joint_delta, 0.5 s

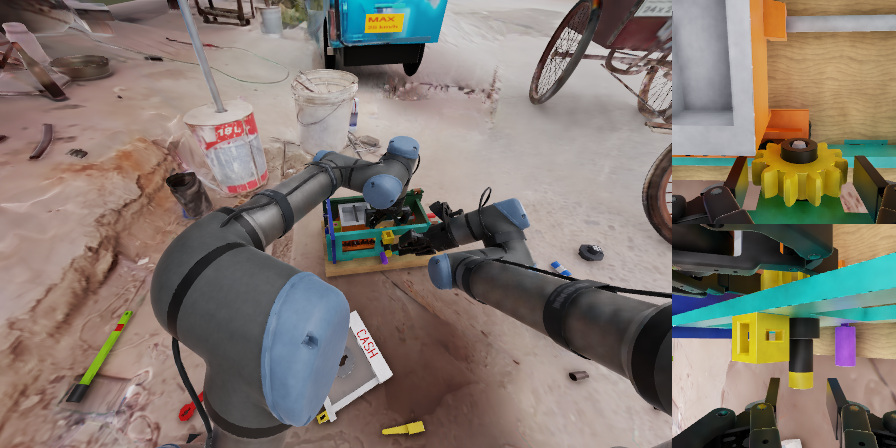R joints -78 -104 -121 -22 133 16, 523 -148 151, 13 72 -68, 12 -69 -71, 34. L joints -114 -127 -68 -77 92 -35, 606 -108 141, -1 4 -100, 17 -98 -4, 71. Camera 94 4 750, 66 6 -75, 6 -100 -3

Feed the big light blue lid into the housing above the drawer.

R400514564335388325501 L583581482443503583500
